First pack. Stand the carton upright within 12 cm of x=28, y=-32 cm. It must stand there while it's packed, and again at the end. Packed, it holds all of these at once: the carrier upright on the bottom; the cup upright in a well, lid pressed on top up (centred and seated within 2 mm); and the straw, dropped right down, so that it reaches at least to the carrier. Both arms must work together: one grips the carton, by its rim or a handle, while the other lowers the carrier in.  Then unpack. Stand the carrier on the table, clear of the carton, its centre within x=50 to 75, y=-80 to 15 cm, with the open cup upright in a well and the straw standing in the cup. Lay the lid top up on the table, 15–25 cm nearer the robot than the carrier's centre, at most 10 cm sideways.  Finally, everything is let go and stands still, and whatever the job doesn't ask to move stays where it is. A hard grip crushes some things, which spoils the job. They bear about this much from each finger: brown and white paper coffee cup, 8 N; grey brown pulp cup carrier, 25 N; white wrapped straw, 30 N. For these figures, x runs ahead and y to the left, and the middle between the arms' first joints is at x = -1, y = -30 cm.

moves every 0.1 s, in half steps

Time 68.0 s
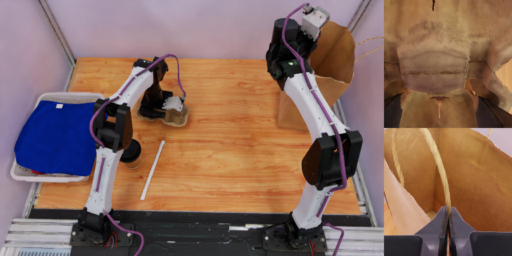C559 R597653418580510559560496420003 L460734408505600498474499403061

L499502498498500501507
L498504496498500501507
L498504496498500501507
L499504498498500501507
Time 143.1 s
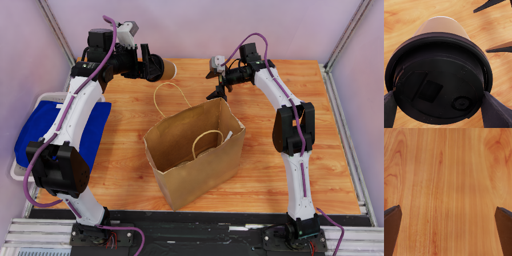C559 R513709420409541508498477597085 L470671410557550565582464456071

L533538523487498498490
L531538524486496496490
L532530526489496497490
L541532530486496496490
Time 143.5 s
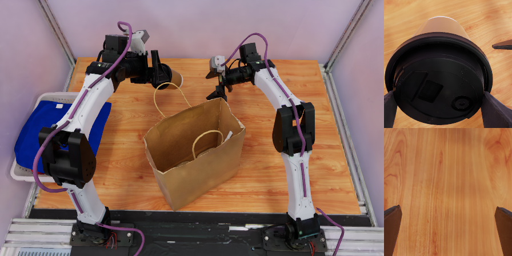C559 R513709420409541508498477597085 L475684413556558559583458462071

L538518527491498496490
L537520530491498496490
L536520528488496495490
L541526533486496496490
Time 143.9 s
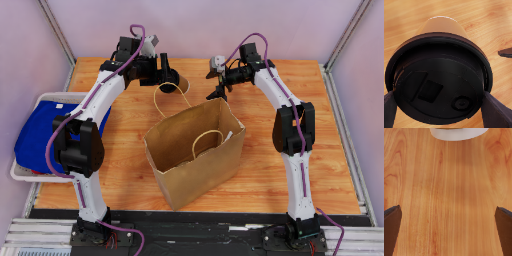C559 R513709420409541508498477597085 L481693417557563553582455466071

L536520524489498497490
L537530518485498497490
L534528516485498497490
L535522522486496496490
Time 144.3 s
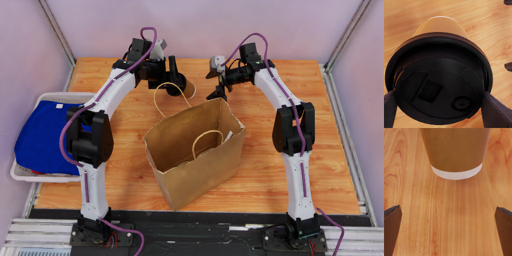C559 R513709420409541508498477597085 L487703420557567548582451471071

L532522517487498498490
L521506509492498498490
L519496506
L518488504
